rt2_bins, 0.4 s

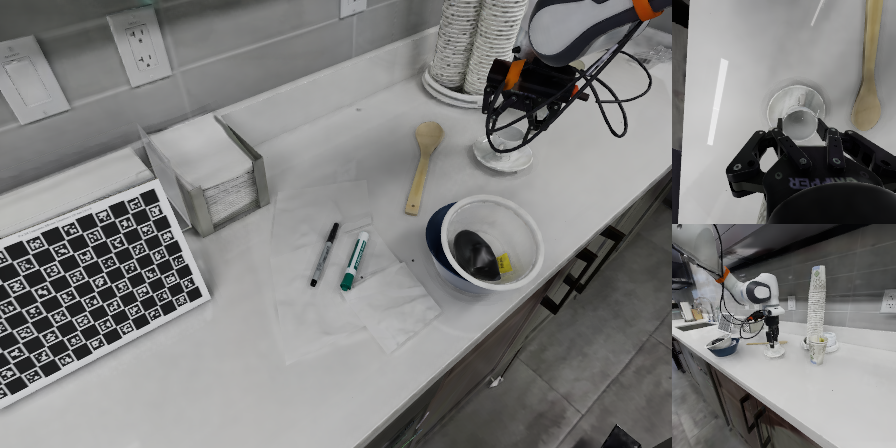R 616 -129 60, -1 0 -100, 92 40 -1, 62. Camera 262 607 590, 52 -43 -74, -62 -79 2

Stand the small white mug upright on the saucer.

0 129 128 122 128 128 129 18
